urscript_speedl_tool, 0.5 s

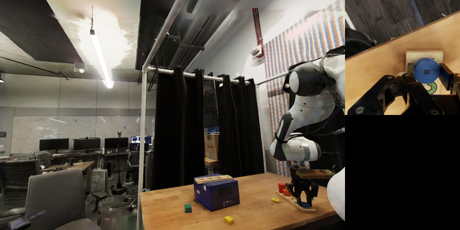R 638 364 747, 0 100 -1, -99 0 14, 37. Camera 392, 1 -14 99, 100 4 0

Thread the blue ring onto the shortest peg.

speedl(in_tool([0.000, 0.000, 0.001, 0.00, 0.00, 0.00]), a=5)
rq_move(254)
